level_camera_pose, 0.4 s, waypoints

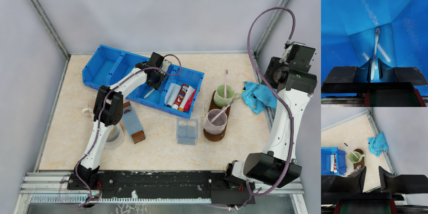R 408 649 468, 28 69 67, 92 0 -38, 42. L -48 942 659, 23 87 43, 82 7 -56, 20. Camera 964, -2 87 49, 100 3 0
R602662367528569567592500462042 L488735415523587543582507444020

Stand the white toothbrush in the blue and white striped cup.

L487737414523588542582506443005
